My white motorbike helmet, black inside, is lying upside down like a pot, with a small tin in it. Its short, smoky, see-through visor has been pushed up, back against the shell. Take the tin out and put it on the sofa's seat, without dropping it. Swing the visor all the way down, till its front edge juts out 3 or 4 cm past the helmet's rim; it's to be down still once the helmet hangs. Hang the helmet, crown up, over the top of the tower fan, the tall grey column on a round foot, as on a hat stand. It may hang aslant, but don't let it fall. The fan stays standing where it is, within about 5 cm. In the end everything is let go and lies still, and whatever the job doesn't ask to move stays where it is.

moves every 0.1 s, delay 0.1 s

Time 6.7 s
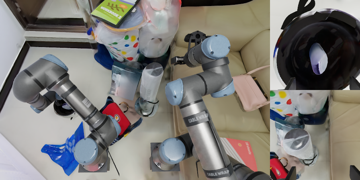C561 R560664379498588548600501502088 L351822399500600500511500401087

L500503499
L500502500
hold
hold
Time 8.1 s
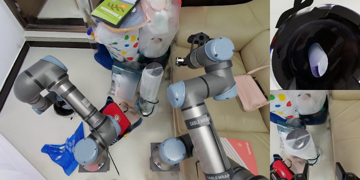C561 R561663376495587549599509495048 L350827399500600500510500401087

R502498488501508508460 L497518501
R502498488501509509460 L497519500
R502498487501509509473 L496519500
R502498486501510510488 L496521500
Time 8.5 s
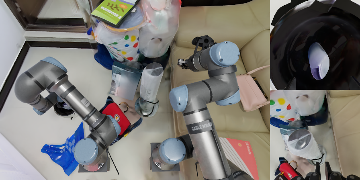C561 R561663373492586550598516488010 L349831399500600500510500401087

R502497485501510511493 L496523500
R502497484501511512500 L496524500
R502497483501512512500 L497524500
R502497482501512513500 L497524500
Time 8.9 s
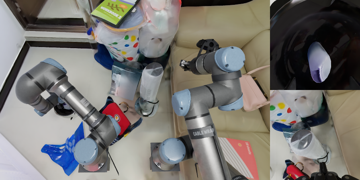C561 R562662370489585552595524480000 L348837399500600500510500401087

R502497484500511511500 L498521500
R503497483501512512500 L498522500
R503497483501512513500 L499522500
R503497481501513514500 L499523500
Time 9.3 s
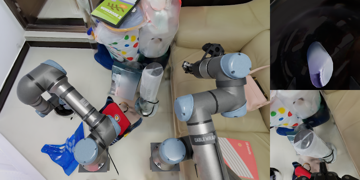C561 R562661366486583554590534471000 L348842400500600500510500401087

R502497485501510511500 L499518500
R502497484501511512500 L499519500
R502497483501512512500 L500519500
R503497482501513513500 L500520500
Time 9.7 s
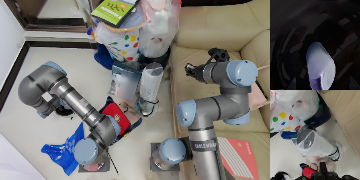C561 R563660362483581556583543463000 L348847400500600500510500401087

R503496480501514514500 L500519500
R503496479501515515500 L500518500
R503496479501514515500 L500516500
R503496479501515515500 L500515500
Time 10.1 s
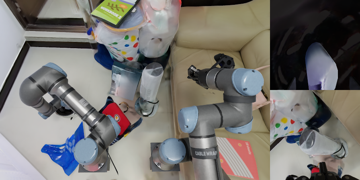C561 R563659357480578559572552455000 L348852400500600500510500401087

R504496478501515516500 L500515499
R503496479501515515500 L500514499
R503497484501511512500 L500510499500501500460
R501498490501507508500 L500507500500501500460
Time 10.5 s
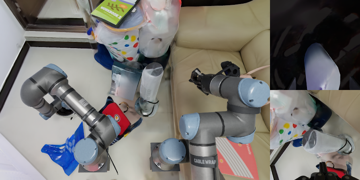C561 R564658351478575563557562446000 L348856400500600500510500401087

R501499494501504504500 L500504500500500500460
R500500497
L500501500500500500460
L500500500500500500460
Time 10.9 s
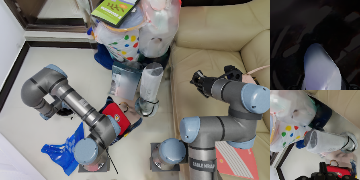C561 R565658350477573564553564445000 L348857400500600500510500400054

L500500499500500500460
L500500499500500500460
L500500499500500500460
hold
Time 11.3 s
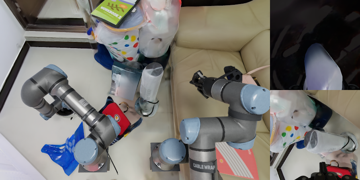C561 R565658350477573564553565445000 L348857400500600500510500400054

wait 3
L500494500
L501488500
L501482500
L499477501
L498479502
L498478502
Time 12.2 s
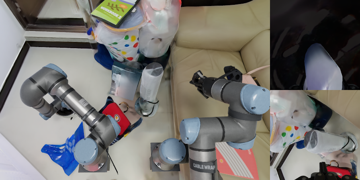C561 R565658350477573564553564445000 L348854399500600499510499400054

L498477502
L498475502
L498474502
L498473502
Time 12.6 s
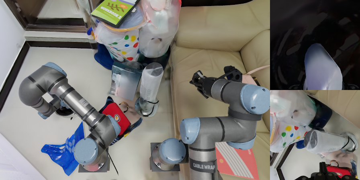C561 R565658350477573564553564445000 L348848399500600499510499400054

L498473502
L498472502
L498476502
L498475502
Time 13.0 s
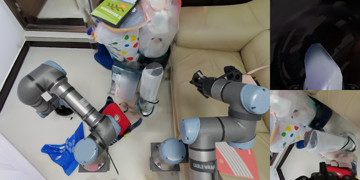C561 R565658350477573564553564445000 L348843399500600499510499400054

L498475502
L498474502
L498473502
L498473502
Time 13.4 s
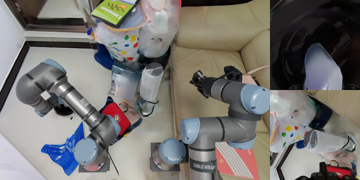C561 R565658350477573564553564445000 L348838399500600499510499400054

L498472502
L498472502
L499475502
L499475502
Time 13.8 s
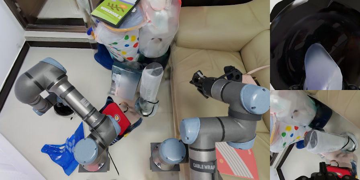C561 R565658350477573564553564445000 L348831399500600499510499400054

L500475502
L501474502
L502474502
L502473503
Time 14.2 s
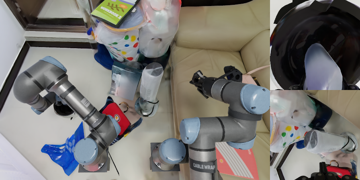C561 R565658350477573564553564445000 L348827399500600499510499400054

L503473503
L503472503
L502476503
L504476503
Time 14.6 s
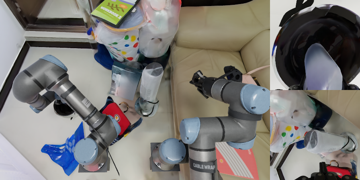C561 R565658350477573564553564445000 L349820399500600499510499400054

L505476503
L507476503
L508475503
L508475503
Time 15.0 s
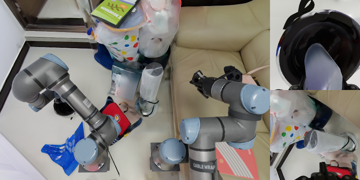C561 R565658350477573564553564445000 L351815400500600499510499400054

L509474503
L509474503
L508477503
L509478504
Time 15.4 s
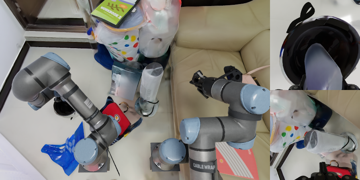C561 R565658350477573564553564445000 L353811400500600499510499400054

L510479504
L512478504
L513478504
L513477504
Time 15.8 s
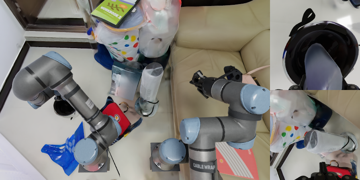C561 R565658350477573564553564445000 L355805400500600499510499400054

L514477504
L514477504
L512480504
L512480504
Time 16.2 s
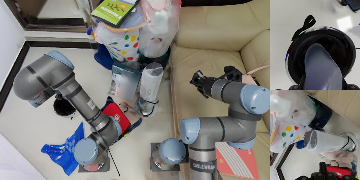C561 R565658350477573564553564445000 L358801401500600499510499400054

L512480504
L513479504
L514478504
L515478504
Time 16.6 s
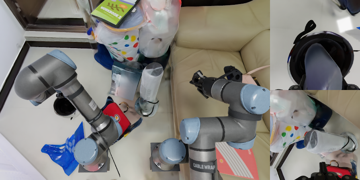C561 R565658350477573564553564445000 L361797401500600499510499400053

L515478504
L515478504
L513480503
L513480503
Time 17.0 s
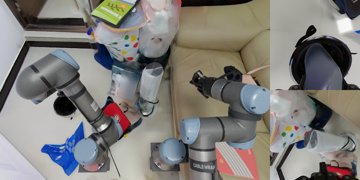C561 R565658350477573564553564445000 L366792402500600499510499400053

L513480503
L514479504
L514478504
L515478504
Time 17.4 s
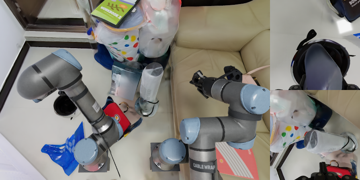C561 R565658350477573564553564445000 L369788402500600499510499400053

L515478504
L514478504
L513480503
L512481503
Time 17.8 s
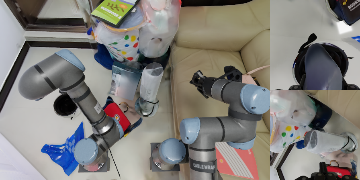C561 R565658350477573564553564445000 L372783403500600499510499400053

L511483503
L511484503
L510485503
L509486503
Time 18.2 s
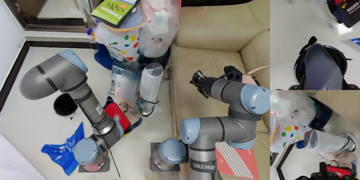C561 R565658350477573564553564445000 L375780403500600499510499400053

L508487503
L507488502
L507489502
L506489502
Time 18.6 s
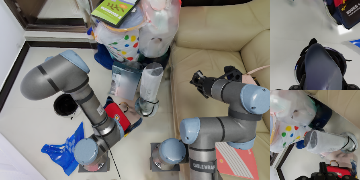C561 R565658350477573564553564445000 L377777404500600499510499400053

L506490502
L505491502
L504492502
L504492502
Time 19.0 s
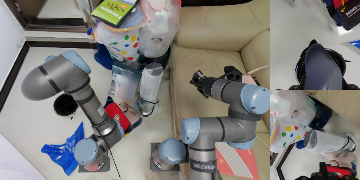C561 R565658350477573564553564445000 L378776404500600499510499400053

L503493502
L503493502
L503493502
L503494502
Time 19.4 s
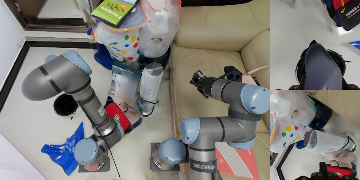C561 R565658350477573564553564445000 L379775404500600499510499400053

L503494502
L503494502
L503494501
L503494501
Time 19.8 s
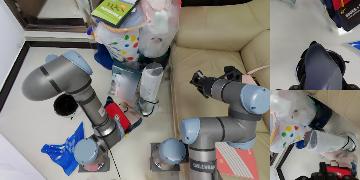C561 R565658350477573564553564445000 L380774404500600499510499400053

L503494501
L503494502
L503494502
L502495502
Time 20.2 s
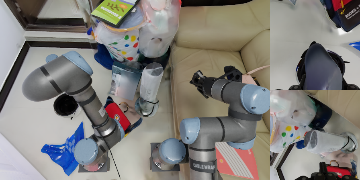C561 R565658350477573564553564445000 L380773404500600499510499400053

L501495502
L501496501
L500496501
L500497501
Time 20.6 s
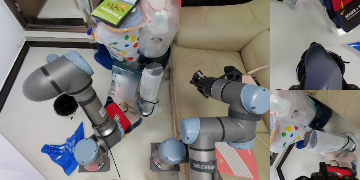C561 R565658350477573564553564445000 L381772404500600500510499400053

L500498501
hold
hold
hold
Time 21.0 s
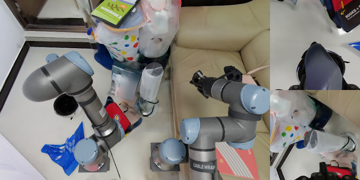C561 R565658350477573564553564445000 L381772404500600500510500400053

hold
L503498505500502500490
L513490518500509500490
L529477537500519500490
L552461558500532500490
L579442578500544500490
L569450565500538500490
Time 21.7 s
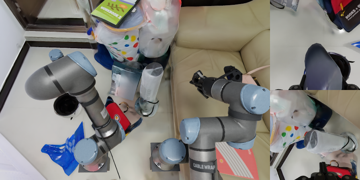C561 R565658350477573564553564445000 L387767412500600500496500400053

L594435573500546500490
L573450552500535500490
L604432559500545500490
L582447543500535500490
